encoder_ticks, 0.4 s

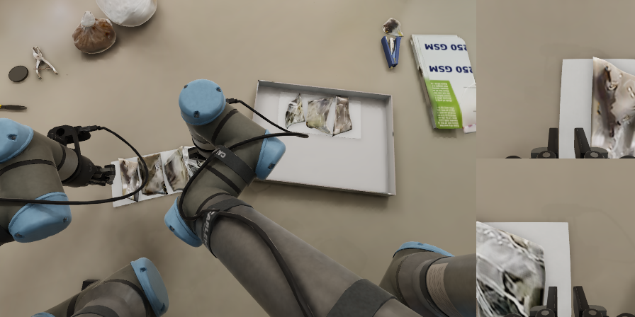R joints -35 -108 -115 -47 92 40, 403 44 46, 0 1 -100, 24 -97 -1, 17. L joints -59 -81 -145 -45 91 17, 326 350 45, 0 0 -100, 25 -97 0, 17. Camera 216 -28 695, 28 2 -96, 3 -100 -1
1644,816,737,1516,3092,2508,17,1375,1126,399,1534,3084,2237,17

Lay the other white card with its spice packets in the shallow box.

1644,802,731,1534,3092,2508,16,1375,1106,388,1564,3084,2238,17
